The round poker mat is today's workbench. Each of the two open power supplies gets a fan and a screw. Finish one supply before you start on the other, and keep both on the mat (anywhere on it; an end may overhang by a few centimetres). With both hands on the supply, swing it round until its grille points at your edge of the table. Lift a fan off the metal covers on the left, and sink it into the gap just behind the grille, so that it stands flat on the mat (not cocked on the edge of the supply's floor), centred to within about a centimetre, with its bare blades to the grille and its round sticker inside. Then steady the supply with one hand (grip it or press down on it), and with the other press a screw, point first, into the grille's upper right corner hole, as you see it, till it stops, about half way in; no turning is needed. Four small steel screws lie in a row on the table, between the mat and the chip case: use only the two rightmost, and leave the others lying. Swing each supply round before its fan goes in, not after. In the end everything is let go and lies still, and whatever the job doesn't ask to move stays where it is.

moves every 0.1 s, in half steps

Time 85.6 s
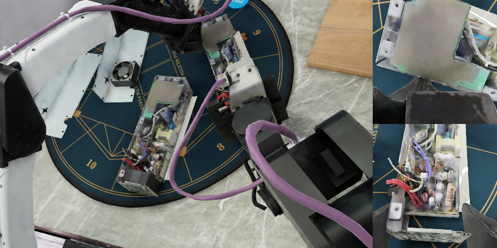C557 R476663352473524593596499528066 L458665389552580532552500415000

R501476470506540506490 L526512490499524498500
R501476470504540507490 L528514487498526501500
R503476470504540507490 L528524481496526501500
R503476470506540506490 L528530477496528501500
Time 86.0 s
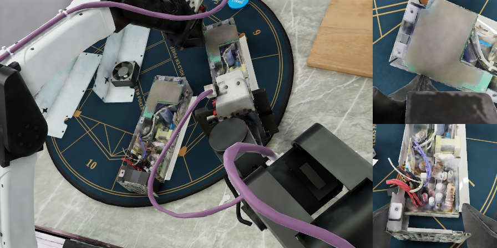C557 R473663348485524596599498516066 L460662389555578529546501411000

R502476472506540506490 L527532473494528502500
R502476472506542506490 L529532472494528502500
R503476474506542506490 L529532472495528504500
R503476474506542506490 L529532470495528504500
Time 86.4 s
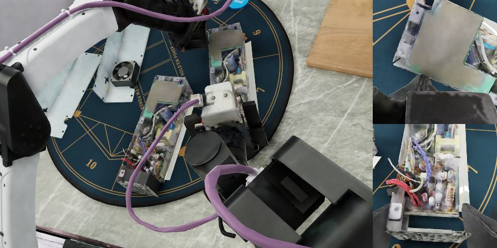C557 R470663345495524597600498506066 L462662388557578525539502408000

R503476476509542508490 L531532470494528502500
R503476476511542507490 L532532467494528502500
R502476479511544507490 L532532467492528502500
R502476479511544507490 L531532465492528502500
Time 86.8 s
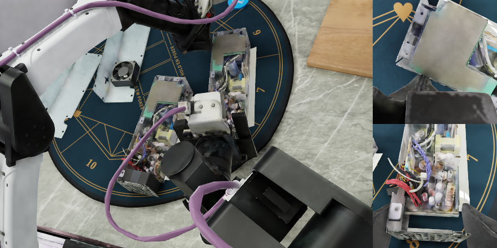C557 R467663341507525597600497493066 L464662385558579521530503405000

R504476478511544507490 L533532465492528502500
R506476477512544507490 L534532460492530500500
R508480479512542505490 L534532460492528500500
R509482481514540504490 L532532461492526500500
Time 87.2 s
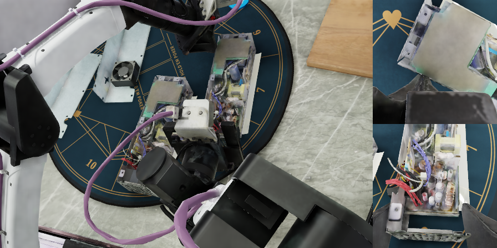C557 R464663339518526595598498481066 L466662384559579516523503403000

R514482483514534504490 L529532464492524500500
R516482485513528502490 L528534467492522500500
R521486485511522503490 L522534470490518501500
R521490487511518503490 L519534471490516501500
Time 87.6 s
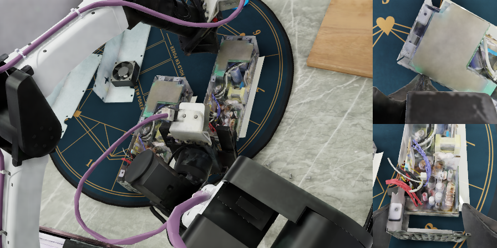C557 R463663338523525594597499476066 L468662382560579514518504402000

R520494490513514500490 L517534474490514501500
R520498490513512502490 L517534474490512501500
R520498490513512502490 L517534474490512501500
R520498490511512503490 L517534474489510499500
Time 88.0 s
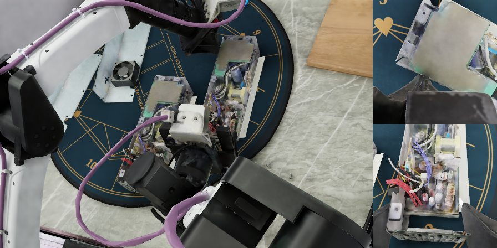C557 R463663338523524594597499477066 L468663382560579513516504401000

R520498490509512503490 L515530474489508499500
R520500490507512504490 L516522476491508498500
R520500490507512504490 L514520477491506498500
R518500490507512502490 L513516479494506500500
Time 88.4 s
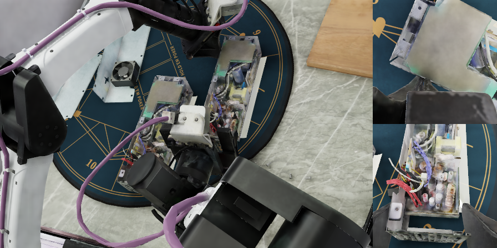C557 R464663338524523594597499476066 L468665381560580510515501401000

R516500491507510502490 L511510482496504499500
R514500492505510503490 L510506484
R513500494505508503490 L505504490
R510500497502506501490 L499506496
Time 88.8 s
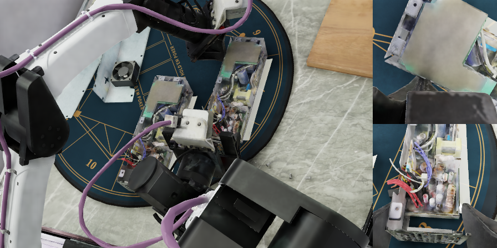C557 R465663337526521594596499473066 L470666379561579508512500401000

R506500498 L494506500
R504500501 L490506503
L490504503
L492500507
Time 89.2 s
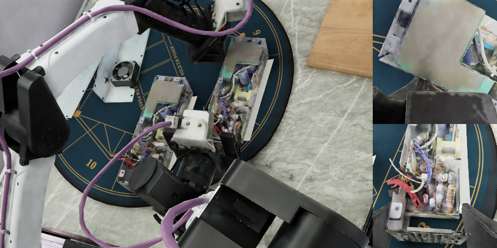C557 R465663337527521594596500473066 L471667378561579506511499401000

L492498509
L492498509
L494498508
L495496510
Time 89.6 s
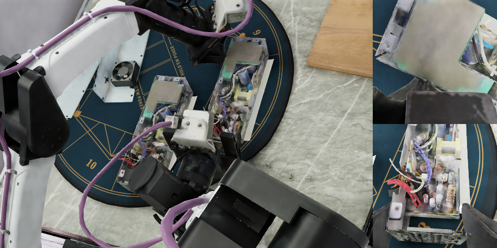C557 R465663337527521594596500473066 L470667378561579505511498401000

L495492512
L495492512
R502500501501502502523 L495494512
R502500501501502502523 L497492511
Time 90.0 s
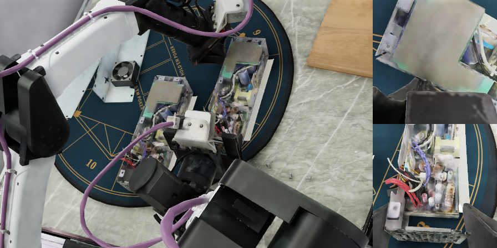C557 R467664336529521593596499471077 L470667378561579505511498401000

R501498502500500500519 L497494509
R486482508504496505500 L497494509
R482476510506496506500 L497492509
R482476510506496506500 L498494509
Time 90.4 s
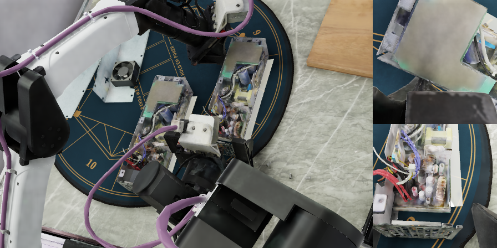C557 R468666336530522593595497470087 L470667378560580506512499401000

R485476511506496506500 L500492506
R481470499504496507500 L486490508
R480466489504496507500 L472490511
R477454472504498507500 L456480507
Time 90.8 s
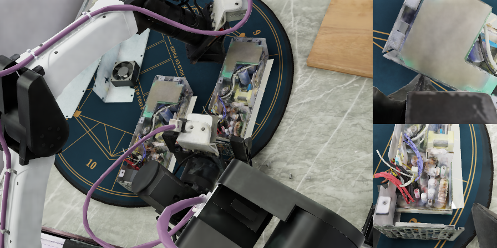C557 R467665335529521593596497471087 L469667379560580507513499401000

R477442457504498505500 L444470500
R488428445501496504500 L445446483
R504420443499496502500 L453414470501506498500
R525440453488482493493 L446408473506512506514
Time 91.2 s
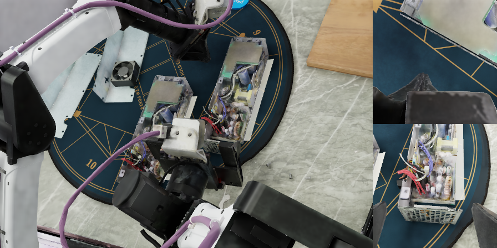C557 R464654329525521595597500474086 L461663380559581509516499401000

R542472458476470484493 L426422476507516517511
R548510467465454473488 L402454486506520534525
R542528475457442469493 L379478499507520544514
R538532480453436468489 L366486507509522552526
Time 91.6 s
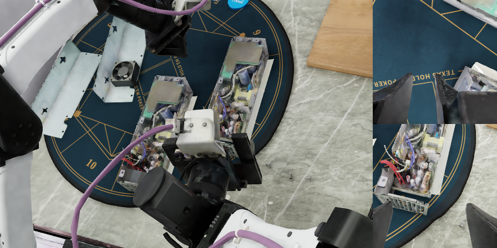C557 R472651325512531594599490491074 L450655382550586511510507401027

R530530476453430468493 L361504504507522556516
R525532472451426469488 L358512501506524561527
R526538467450424467492 L361518502504524561516
R526542463448422468488 L365522503503524560525
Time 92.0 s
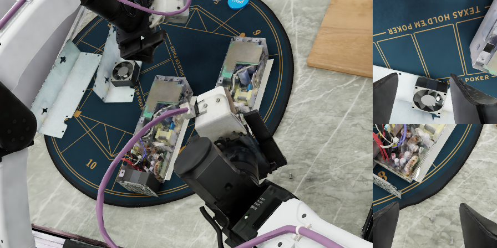C557 R480652324493549587595478521060 L431654385528595514500515401058

R527544458446422468492 L370520506503524558514
R524542455447420470488 L388524503499522552517
R520534456448420472492 L403534496496520549508
R517522459451420477488 L429544486489514545507
